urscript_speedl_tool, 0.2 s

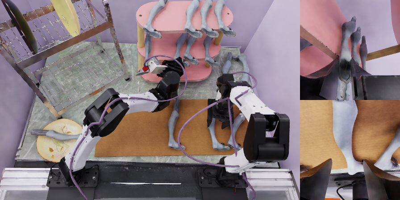R 315 877 405, 1 100 4, 99 0 -15, 58. L 140 735 648, 4 -3 100, 43 -90 -4, 21. Camera 944, 2 86 52, 100 -3 0

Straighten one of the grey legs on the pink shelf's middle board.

speedl(in_tool([0.000, 0.000, 0.000, 0.00, 0.00, 0.00]), a=5) # right
rq_move(87) # right
speedl(in_tool([-0.002, -0.009, 0.006, 0.00, 0.01, 0.03]), a=5) # left
rq_move(255) # left
